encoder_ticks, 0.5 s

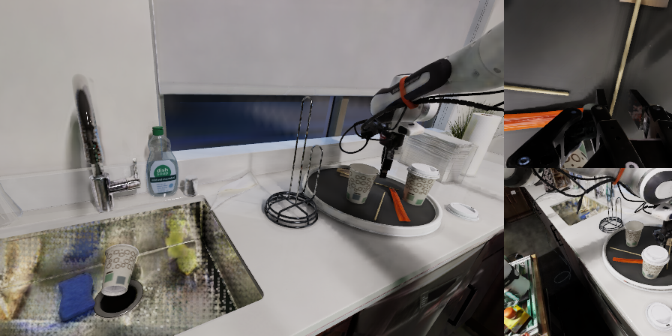R joints -5 45 -16 -76 7 123 115, 710 -233 77, 0 -9 -100, 70 -71 7, 25. Camera 112 534 421, 85 -34 -40, -34 -94 7
1990,2559,1864,1178,2132,3443,3353,25

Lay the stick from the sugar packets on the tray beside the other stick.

1939,2684,1895,1359,2191,3369,3389,26
